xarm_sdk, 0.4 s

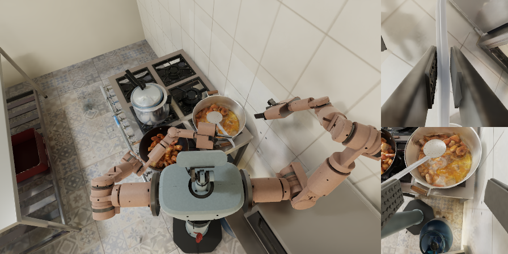R 417 -356 466, 42 38 -83, 55 -83 -10, 82. L 333 -188 343, -16 -99 -1, -63 11 -77, 11. Camera -199 32 1391, 51 0 -86, -3 -100 -2
right.set_servo_cartesian([417.4, -356.1, 466.3, -173.2, -33.8, 29.9])
right.set_gripper_position(850)
left.set_servo_cartesian([333.4, -188.1, 342.7, -90.8, -39.8, 171.1])
left.set_gripper_position(119)

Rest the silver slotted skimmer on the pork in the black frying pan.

left.set_servo_cartesian([279.3, -72.1, 336.8, -85.5, -33.7, 168.6])
left.set_gripper_position(0)
